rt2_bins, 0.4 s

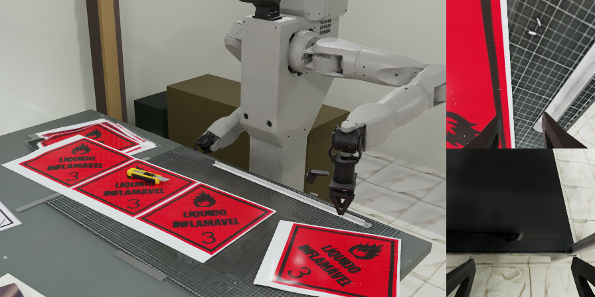R 303 -299 -228, 78 -10 -62, 0 -99 16, 90. L 464 600 68, -2 1 -100, -90 -44 2, 38. Base. Head 5 52. Camera 1678 1315 851, -66 -64 -40, -70 72 0

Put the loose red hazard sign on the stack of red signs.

0 128 128 128 128 128 128 2 129 133 128 127 128 129 145 128 128 128 128 128
